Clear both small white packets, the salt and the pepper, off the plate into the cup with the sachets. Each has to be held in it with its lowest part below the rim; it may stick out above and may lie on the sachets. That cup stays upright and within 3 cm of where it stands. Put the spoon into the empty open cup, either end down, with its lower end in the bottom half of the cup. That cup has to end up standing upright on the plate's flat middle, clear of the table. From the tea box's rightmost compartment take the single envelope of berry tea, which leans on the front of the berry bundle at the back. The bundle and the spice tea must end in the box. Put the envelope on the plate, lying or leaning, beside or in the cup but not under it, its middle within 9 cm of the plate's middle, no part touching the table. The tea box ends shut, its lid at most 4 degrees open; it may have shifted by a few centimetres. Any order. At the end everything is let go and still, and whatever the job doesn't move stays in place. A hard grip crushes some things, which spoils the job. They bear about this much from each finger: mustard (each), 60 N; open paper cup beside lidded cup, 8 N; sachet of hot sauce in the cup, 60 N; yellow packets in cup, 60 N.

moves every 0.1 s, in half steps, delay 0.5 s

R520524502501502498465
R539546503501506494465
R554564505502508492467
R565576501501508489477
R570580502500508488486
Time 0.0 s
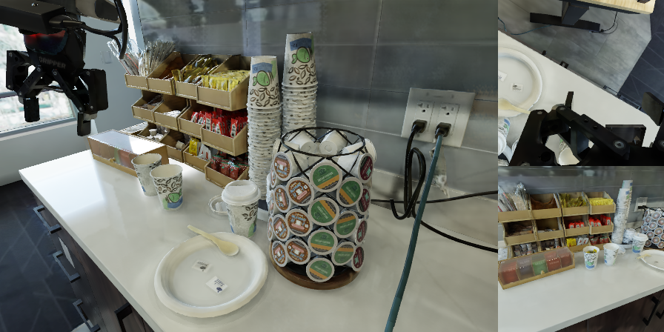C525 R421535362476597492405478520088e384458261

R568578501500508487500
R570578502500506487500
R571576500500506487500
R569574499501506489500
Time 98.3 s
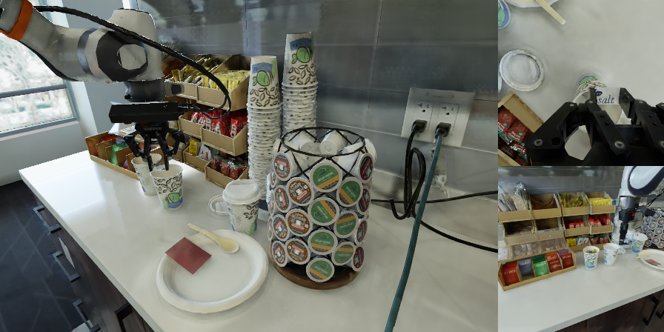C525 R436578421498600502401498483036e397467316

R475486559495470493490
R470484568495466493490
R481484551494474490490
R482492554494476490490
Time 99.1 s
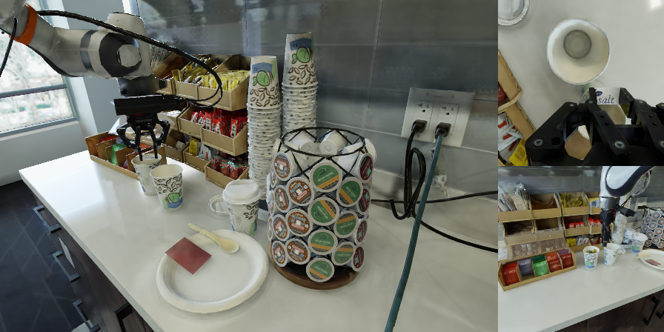C525 R423578440496600502410497456036e397475328

R503508520497490489490
R509510509497494489490
R511506506497496489490
R511502506497498489490
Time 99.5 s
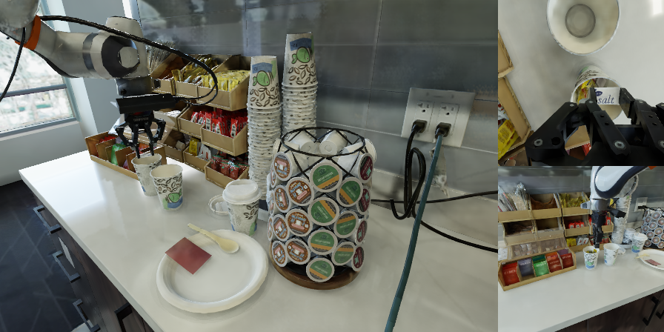C525 R418580449495600502416497445036e397480334

R510502507499498490490
R510502507500498488490
R510502507500498488490
R511496506500498488490
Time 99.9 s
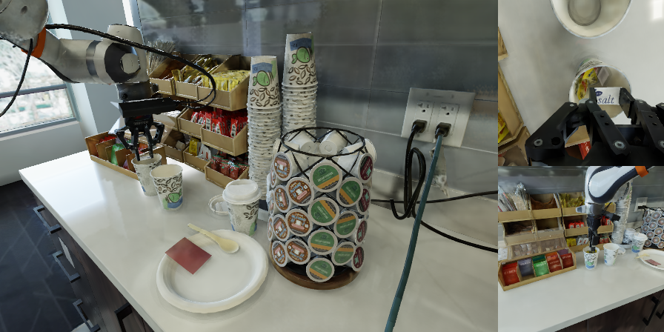C525 R417584450495600501418496443036e398484337

R511490504500498488490
R511486504500498488490
R512484502500498488490
R512484502500498488490
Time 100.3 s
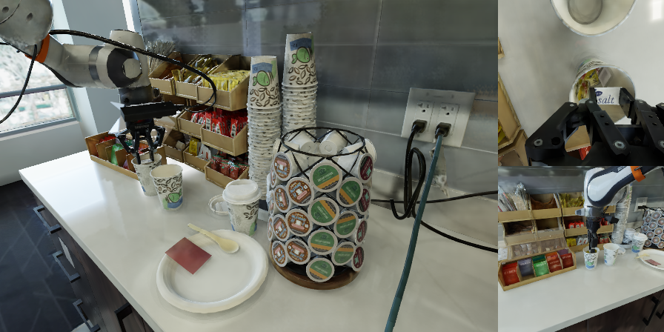C525 R417587451495600500418496443036e398485338

R509486500500500491490
R505488498499502493490
R505492496
R504494493
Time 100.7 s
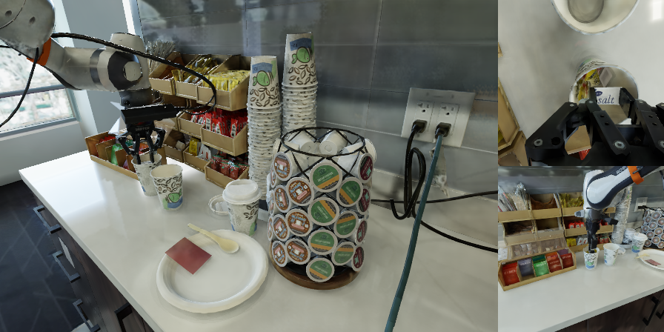C525 R417588452496600500418497442036e398486339

R502496492
R502496492
R499496493
R498498492
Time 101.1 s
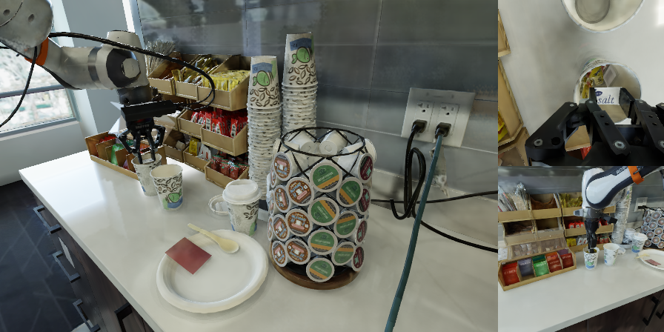C525 R418586453500600500419500441036e397486339

R498500492
R498500492
R498502492
R498502495
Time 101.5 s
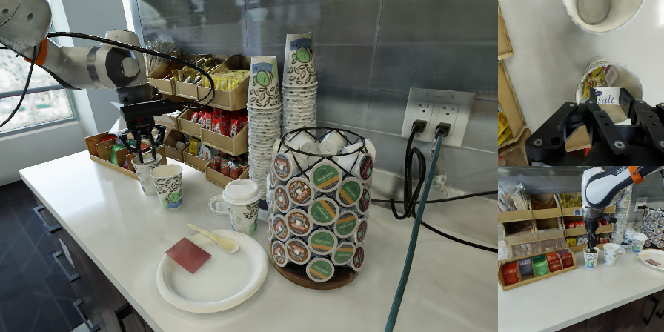C525 R419586453501600500418501442036e397486339

R497500496
hold
hold
hold
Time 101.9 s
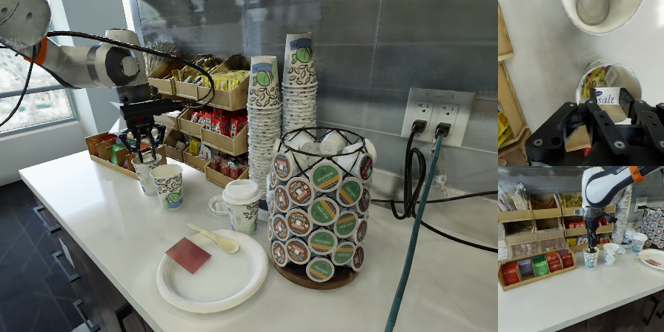C525 R418586452501600500418500442036e397485339

hold
hold
R499502502500500500514
R499502502500500500508
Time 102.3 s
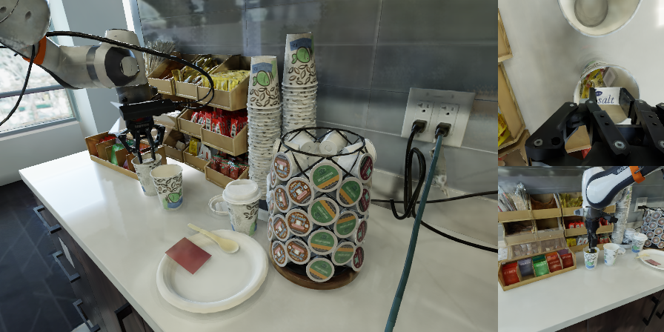C525 R418586451500600500418500442036e397485338

R500502500500500500508
hold
hold
hold
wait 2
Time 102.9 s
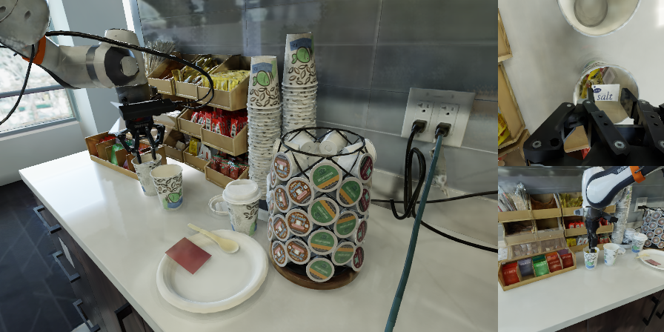C525 R418586451500600500418500442044e397485338

hold
hold
hold
R501494503
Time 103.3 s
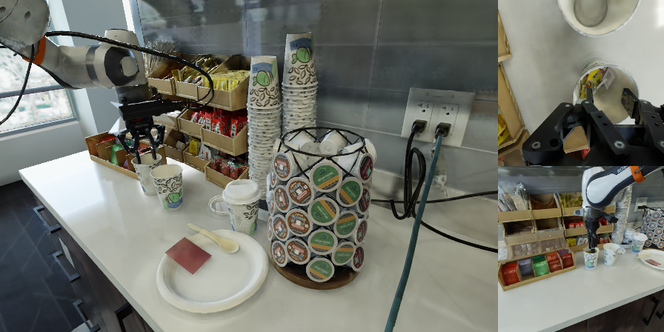C525 R418585451501600500418500442044e397484338

R501488503
R501472503
R501456503
R499430506513494493500
R497410510526486487500
R487406525537480479500
R474412531540476476500
R459434542538474475500
R453452552536476476500
R459470550530480482500
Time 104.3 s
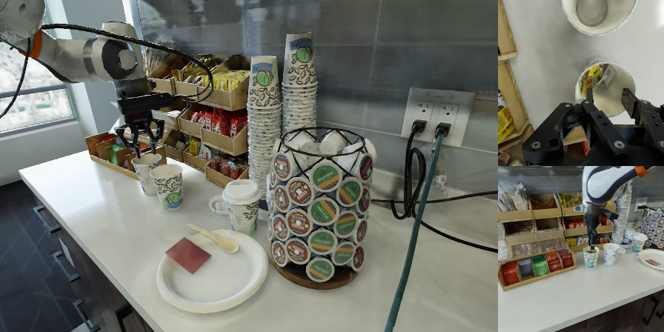C525 R419578453503600504419505441044e395482335

R460476560530484482500
R461474568530484482500
R465474565527486483500
R459474571530484482500
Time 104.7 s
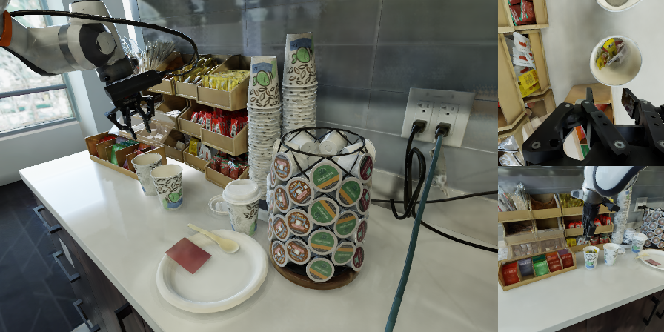C525 R414566460513596525428527436044e392475329

R459474580533484481500
R462480577529484484500
R464484583529484484500
R466484591530484482500
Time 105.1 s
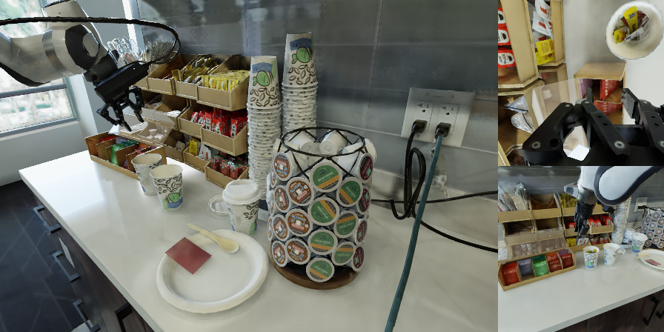C525 R406561470519589542438544435044e388475329

R472482594530486482500
R482486592526488485500
R491492588523490487500
R499494581519492490500
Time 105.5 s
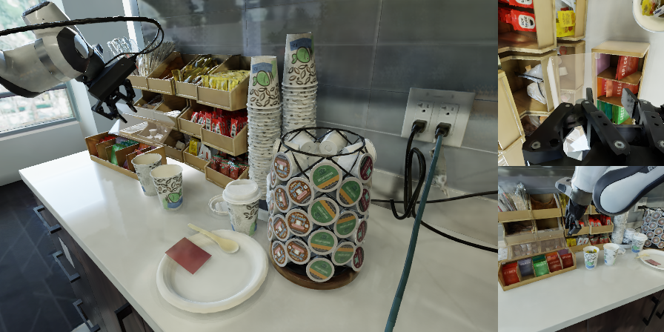C525 R400557478522581554446556437044e386476330

R504496573516492491500
R501498564514494492500
R501498557513494493500
R499498552510494494500
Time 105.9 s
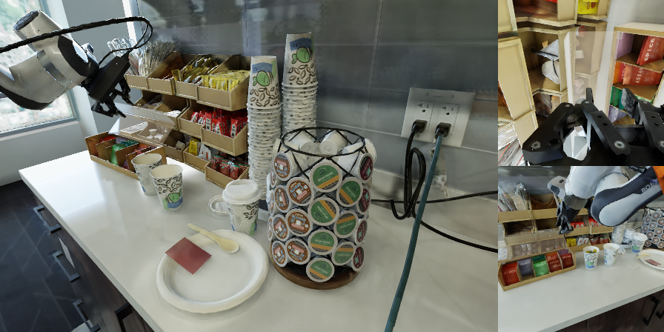C525 R397555487524572565455567442044e384479334

R498498549510494494500
R499498547510496494500
R500498546510496494500
R500500538509496496500
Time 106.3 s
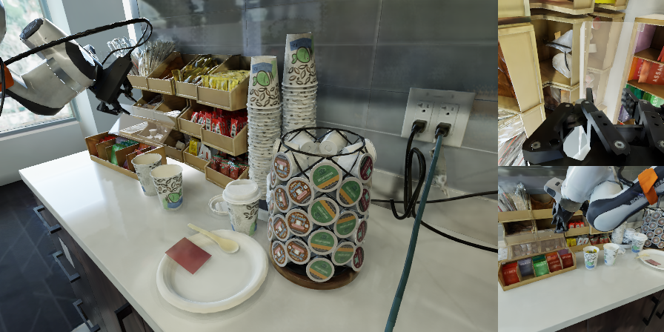C525 R398554494524567570459572445044e383483339

R498500533506496497500
R496502528506498497500
R498500524505498498500
R497500521
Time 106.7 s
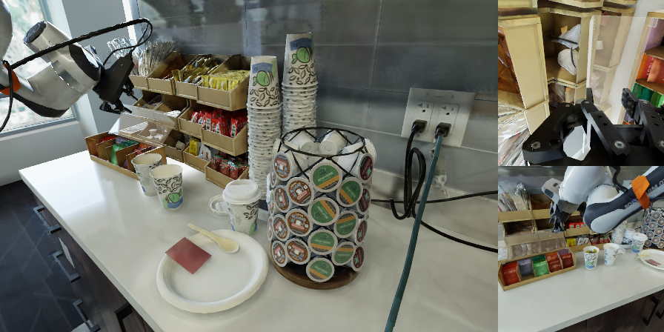C525 R398554497524565572461574446044e383485340

R497502521
R498502520
R501504514
R501502510
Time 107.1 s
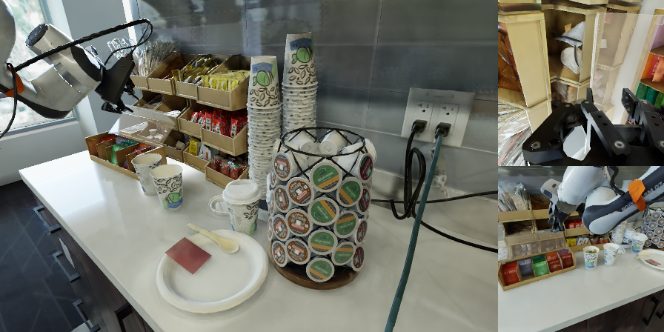C525 R398554498524564573461575447044e383487342

R503500504
hold
R502496496
R502498496
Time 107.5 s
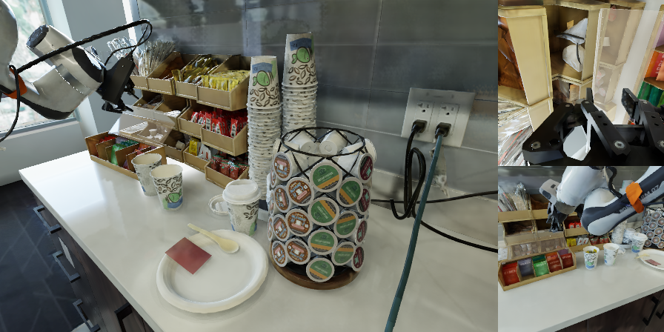C525 R397554501524563574462576448044e383488343

R500498496
R498500495
R498500495
R498500495
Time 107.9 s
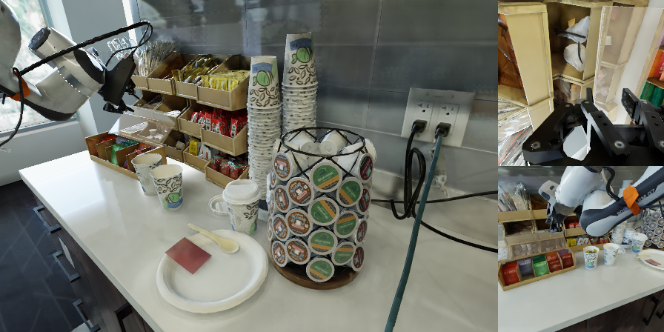C525 R397554502524562575462577448044e383489343

R498500495
R498500495
R498500495
R498500495
R498500495
R498500495
R498500495
R498500495
R497500496
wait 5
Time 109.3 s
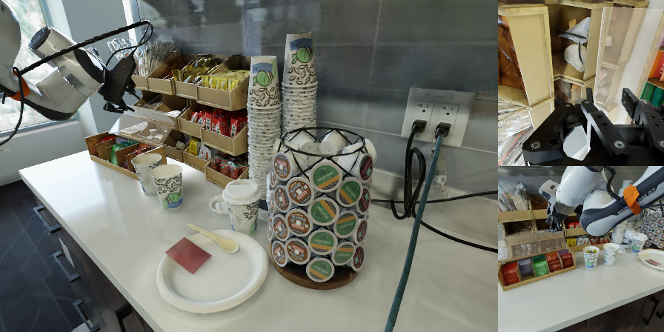C525 R398554501524562574462577448044e383489343

R511512517491498509486
R522522535483496518486
R534528550478494524488
R540528565477494526500
R532530563484494521500
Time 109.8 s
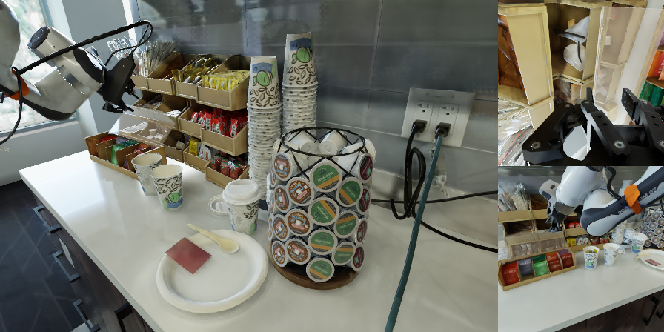C525 R397554501524562574462576448044e384489343

R517538561491494516500
R505544557497496510500
R499546552497496505500
R497540546
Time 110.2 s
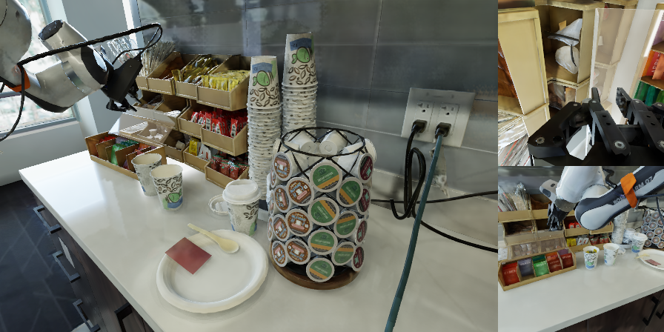C525 R400555503517572568456567440030e390492345

R498530538
R498526533
R497526530
R495528529
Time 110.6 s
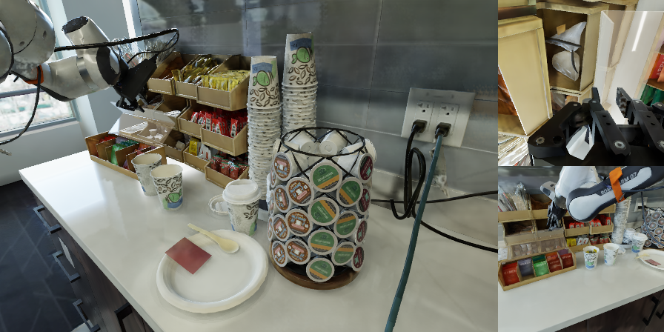C525 R403559508512575565453562438030e394500349

R495530529
R495526527
R495522522
R493518517
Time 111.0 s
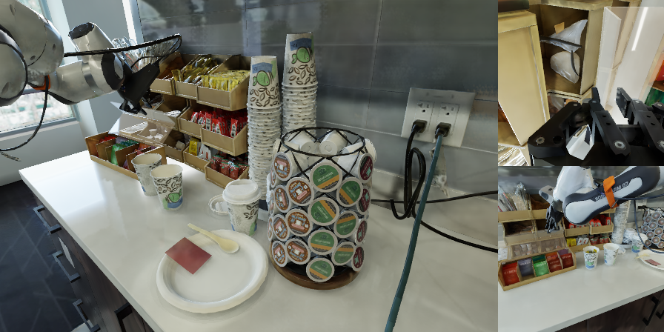C525 R404561511512575565453562438030e394505352

R492516514
R492516511
R492516511
R493510512
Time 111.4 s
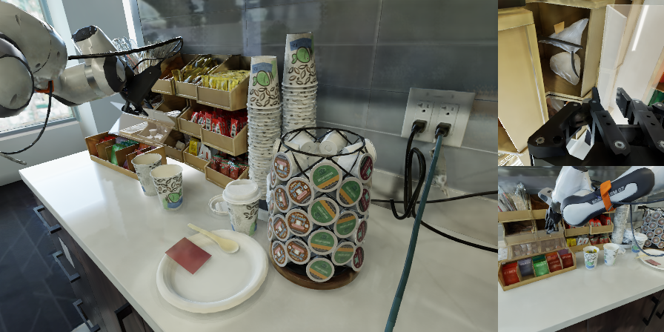C525 R404563513512575566453562438030e394509353

R500498513
R505488512
R508484507
R508488502
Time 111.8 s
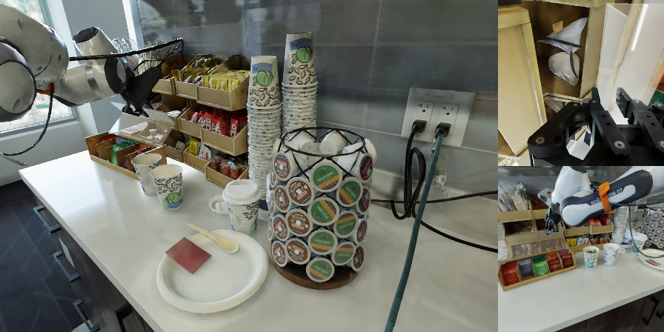C525 R403565513511576564453561436030e394511354

R503494499
hold
R499502497
R500502496
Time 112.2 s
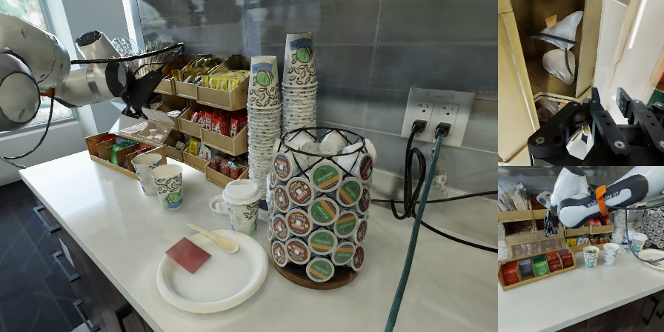C525 R403566515510575565453561436030e393514355

R502502496
R502502496
hold
hold
